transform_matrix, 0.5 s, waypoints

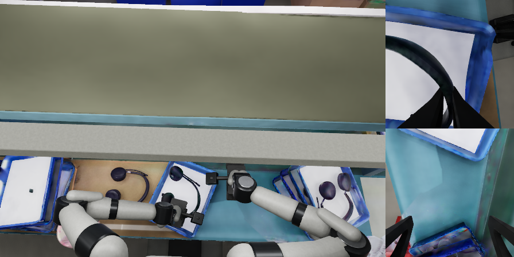R 313 -188 237, 4 -1 -100, 100 -1 4, 89. L 211 13 90, -3 -18 -98, -97 25 -2, 9. Camera 61 -23 1298, 42 -1 -91, 2 -100 1
right matrix: 0.014 0.999 0.037 0.313 1.000 -0.014 -0.011 -0.188 -0.011 0.037 -0.999 0.237; gripper: 0.089
left matrix: -0.250 -0.968 -0.026 0.211 -0.950 0.250 -0.184 0.013 0.185 -0.022 -0.983 0.090; gripper: 0.009

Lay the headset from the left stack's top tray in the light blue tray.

left matrix: -0.256 -0.967 -0.014 0.216 -0.948 0.254 -0.192 0.014 0.190 -0.036 -0.981 0.086; gripper: 0.000
